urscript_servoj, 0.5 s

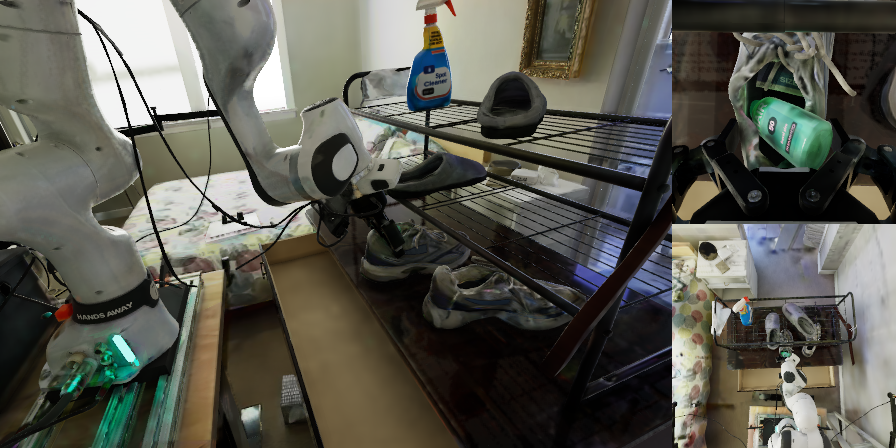R joints -25 14 19 -145 -52 181 41, 530 34 70, 38 6 -92, 9 -100 -2, 88. Camera 280 -556 444, 20 88 -44, 96 -26 -9
servoj([-0.4342, 0.2383, 0.3233, -2.5254, -0.9123, 3.1558, 0.7083])
rq_move(0)

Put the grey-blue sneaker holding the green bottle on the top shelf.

servoj([-0.4179, 0.2709, 0.3364, -2.4673, -0.8900, 3.0974, 0.6989])
